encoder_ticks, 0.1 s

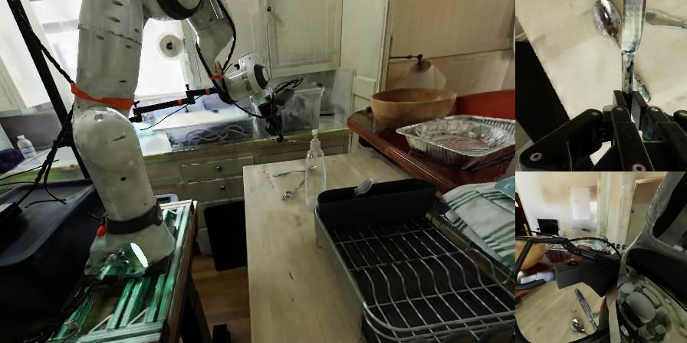R joints 30 22 18 -117 -35 143 -76, 459 439 158, 29 -4 -96, -50 -86 -12, 10. Camera 288 -562 514, 5 90 -44, 99 -11 -10
2385,2304,2248,722,1646,3680,1186,10

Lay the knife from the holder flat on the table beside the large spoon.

2404,2388,2249,777,1598,3710,1133,0
